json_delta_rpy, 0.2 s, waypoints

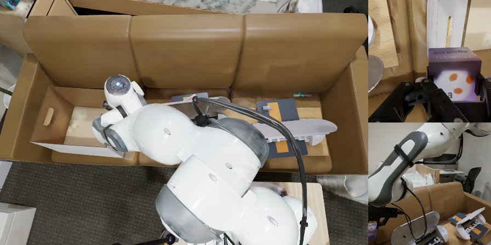R 440 522 394, 8 31 -95, 7 95 32, 52. Camera 155 203 1242, 26 4 -96, 0 -100 -4

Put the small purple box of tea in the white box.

{"arm": {"position": {"x": -3.2, "y": 101.2, "z": -3.0}, "rotation": {"roll": 1.4, "pitch": -1.5, "yaw": -1.0}, "grip": 0.13}}
